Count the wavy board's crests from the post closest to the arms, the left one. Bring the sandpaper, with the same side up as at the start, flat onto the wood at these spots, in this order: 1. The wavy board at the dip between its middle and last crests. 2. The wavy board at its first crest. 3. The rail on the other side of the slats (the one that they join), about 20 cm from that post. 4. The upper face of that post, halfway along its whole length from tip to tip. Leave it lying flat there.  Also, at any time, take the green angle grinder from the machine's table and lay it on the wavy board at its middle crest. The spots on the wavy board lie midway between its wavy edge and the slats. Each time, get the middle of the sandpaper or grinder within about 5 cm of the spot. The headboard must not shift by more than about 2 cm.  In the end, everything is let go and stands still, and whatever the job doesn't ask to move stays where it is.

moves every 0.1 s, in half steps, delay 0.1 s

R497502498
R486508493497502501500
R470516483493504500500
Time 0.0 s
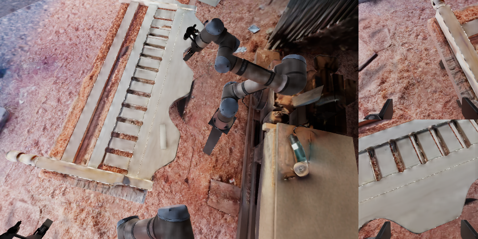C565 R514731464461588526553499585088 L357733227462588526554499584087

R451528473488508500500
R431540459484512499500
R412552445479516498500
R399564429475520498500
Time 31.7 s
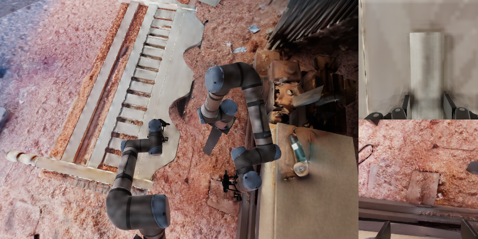C565 R579793275500600500511500599088 L466824356497600504598504480043

L503502499500500500461
L501502498500500500461
L500502500500500500461
hold
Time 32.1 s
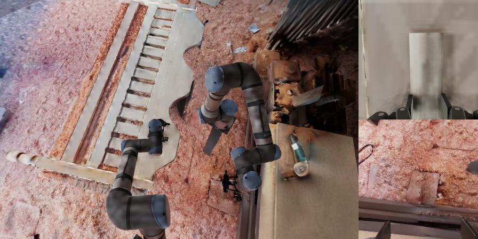C565 R579793275500600500511500599088 L467824356497600504598504480039

L501490498
L501478498
L501466496
L501456496
L500456500
L500466500
L499476502
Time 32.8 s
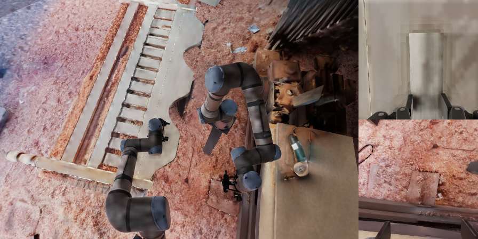C565 R579793275500600500511500599088 L467821355497600504598503480039

L501484503
L501488503
L501492503
L499492502
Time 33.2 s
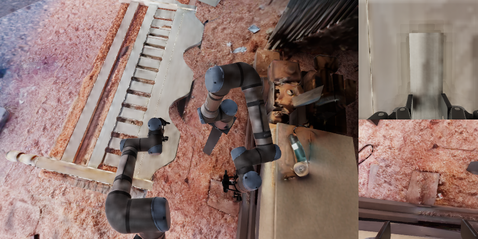C565 R579793275500600500511500599088 L467819355497600504598503480039

L499496502
hold
hold
hold
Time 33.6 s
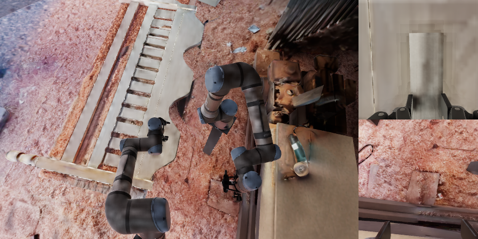C565 R579793275500600500511500599088 L467818356497600504598504480039

L474498507
L407488525
L307474546497500501490
L199460554496500502490
L233468543
L298476528
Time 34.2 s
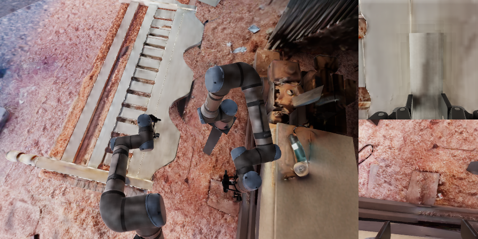C565 R579793275500600500511500599088 L453815360497600504598504480039

L247470514
L183460495496500502490
L224466491
L289476486
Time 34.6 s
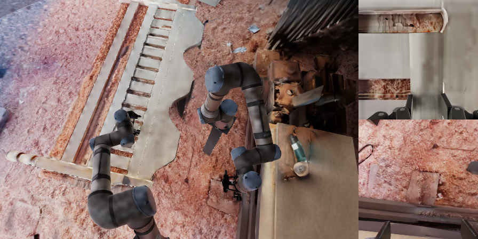C565 R579793275500600500511500599088 L417810363496600503598505480039

L270474468
L259472455496500499490
L301478460
L330480460
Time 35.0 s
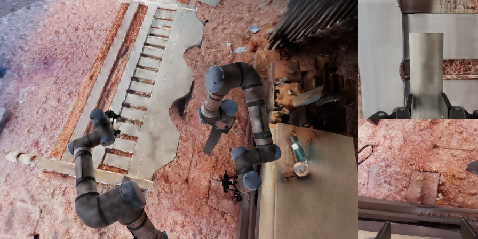C565 R579793275500600500511500599088 L388806361495600502598505480039

L390490471
L434496481
L464500489
L483504493
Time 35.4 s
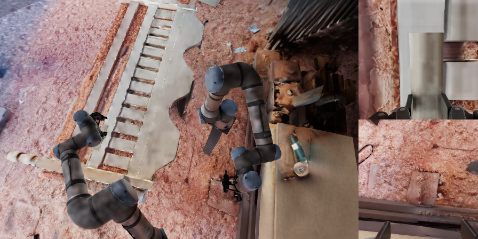C565 R579793275500600500511500599088 L372804357496600501598505480039

L491504496
L497506498
L500504500
hold
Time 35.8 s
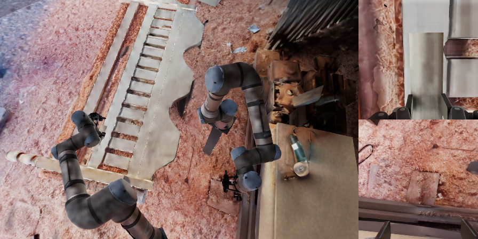C565 R579793275500600500511500599088 L370804356496600501598504480039

hold
L502512501
L502524501
L502532501
L502540501
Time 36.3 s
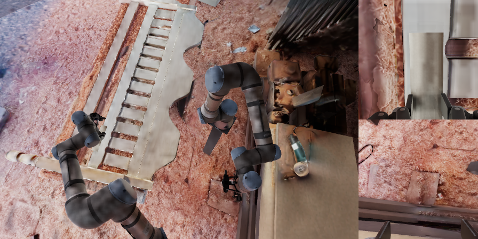C565 R579793275500600500511500599088 L370805356496600501598504480039

L500540500
L500538500
L500532500
L501530498
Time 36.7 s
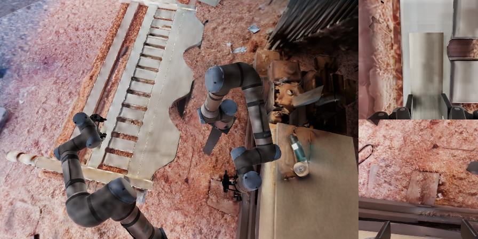C565 R579793275500600500511500599088 L370810357496600501598504480039

L501528498
L501526498
L500524500
L500522500
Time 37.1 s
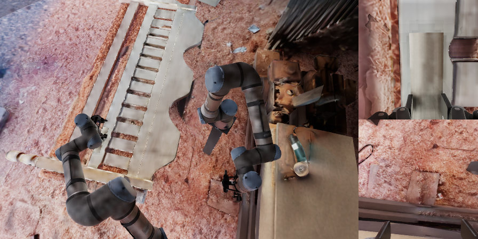C565 R579793275500600500511500599088 L370813357496600501598504480039

L500520500
L500518500
L501516498
L501516498
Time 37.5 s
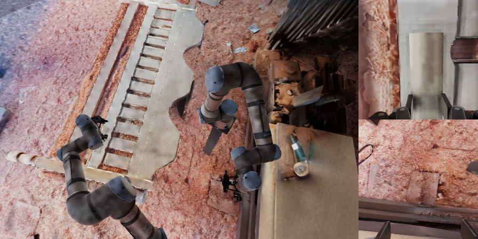C565 R579793275500600500511500599088 L370815357496600501598504480039

L501514498
L501512498
L500512500
L500510500
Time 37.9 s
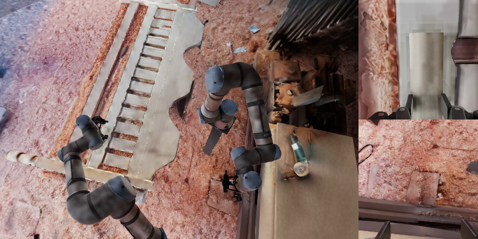C565 R579793275500600500511500599088 L370817357496600501598504480039

L500510500
L501510498
L499510497
L499510497
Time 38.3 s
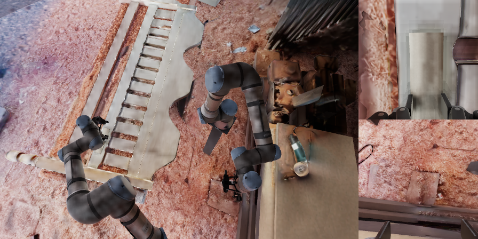C565 R579793275500600500511500599088 L370818357496600501598504480039

L499510497
L500508500
L500508500
L500508500
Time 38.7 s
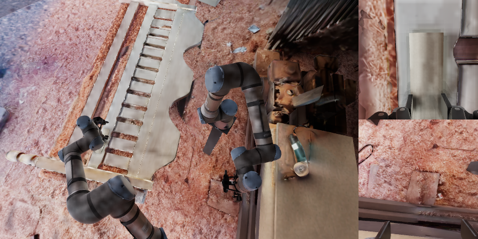C565 R579793275500600500511500599088 L370819357496600501598504480039

L500508500
L501506498
L501504498
L501504498
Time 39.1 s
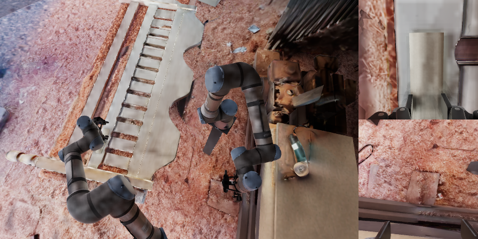C565 R579793275500600500511500599088 L370820357496600501598504480039

hold
L501490498
L501478498
L502466497
L503454499
L501444503
L501444503
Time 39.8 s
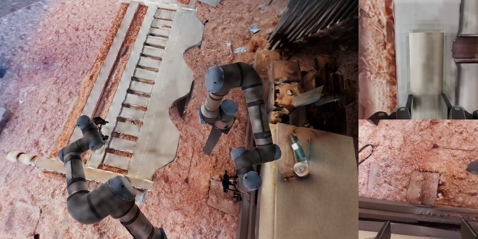C565 R579793275500600500511500599088 L370818356496600500598504480039

L501456503
L501468503
L501478503
L501484503
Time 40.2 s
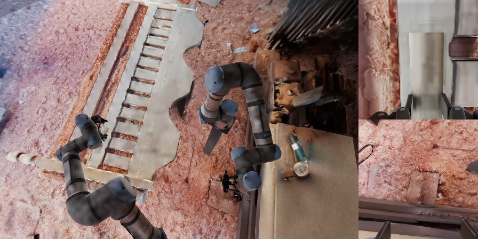C565 R579793275500600500511500599088 L370814356496600500598504480039

L501488503
L501494503
hold
hold
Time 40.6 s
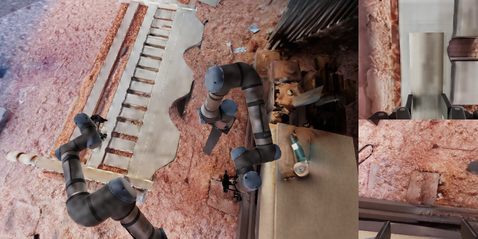C565 R579793275500600500511500599088 L370811356496600501598504480039

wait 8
L496502495500498500490
L487500487500488500490
L473496472500474500490
L453492455501456498490
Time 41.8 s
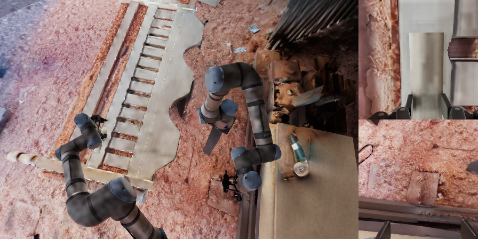C565 R579793275500600500511500599088 L370812356496600500598504481039

L437486435504438498490
L422482418504422498490
L412480401505408496490
L404480387505396496490
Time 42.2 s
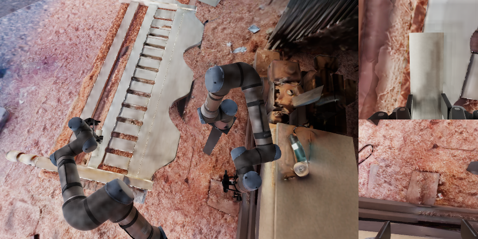C565 R579793275500600500511500599088 L363811349497600500600503505039

L402480376505388496490
L403480367505382496490
L408480363505380496490
L414480362505380496490
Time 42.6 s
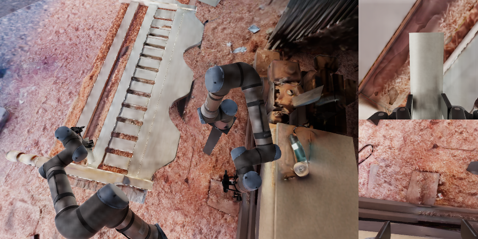C565 R579793275500600500511500599088 L352810335498600501588501548039

L421482365505384496490
L430484373505392496490
L440486384504402498490
L452488399504414498490
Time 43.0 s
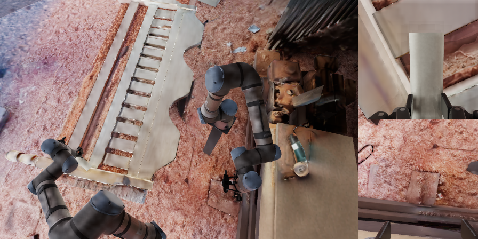C565 R579793275500600500511500599088 L342808318500600502555499584039

L461490417502430497490
L473492439501448498490
L483492460501466498490
L489494476500480500490
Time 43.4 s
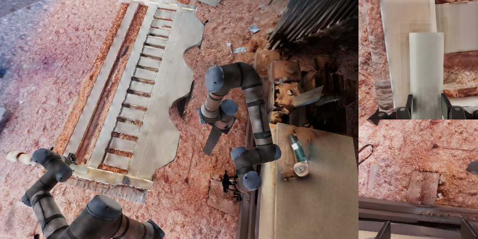C565 R579793275500600500511500599088 L337808309500600503529498596039

L493494488502490501490
L496494495
L497494498
L498494499
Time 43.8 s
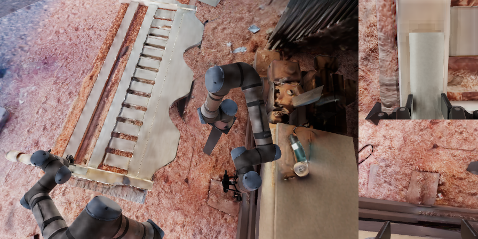C565 R579793275500600500511500599088 L336807306500600503521497598039

L498494499
L500496500
hold
hold
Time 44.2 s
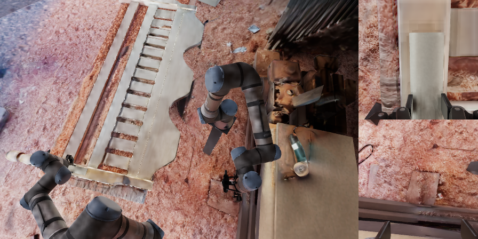C565 R579793275500600500511500599088 L336807306500600503520497598039

L500512500
L500524500
L500536500
L500540500
L502538501
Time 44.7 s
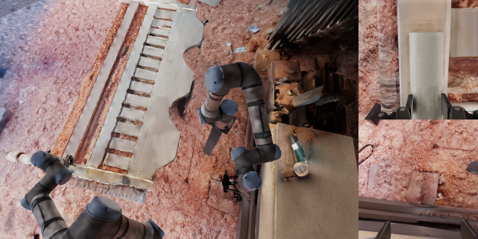C565 R579793275500600500511500599088 L336808306499600504520497598039

L502530501
L502524501
L502516501498500499540
L502512501498500499540
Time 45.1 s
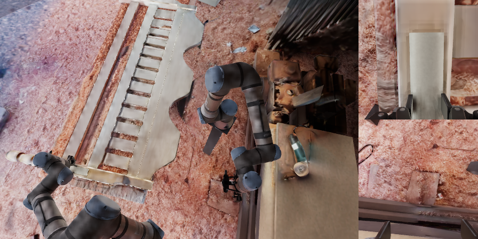C565 R579793275500600500511500599088 L336812306499600504520497598039

L500508500498500499540
L500504500498500499540
L500492500500500500540
L500476500500500500528
